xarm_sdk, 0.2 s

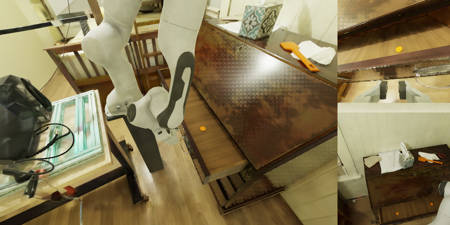R 184 -200 -32, 62 17 -77, -5 -97 -25, 19. Camera 69 -627 528, 14 68 -72, 95 -29 -9
arm.set_servo_cartesian([183.6, -200.0, -32.2, -161.6, -36.0, -14.1])
arm.set_gripper_position(203)

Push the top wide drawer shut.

arm.set_servo_cartesian([201.2, -204.7, -65.3, -162.1, -36.9, -12.4])
arm.set_gripper_position(212)
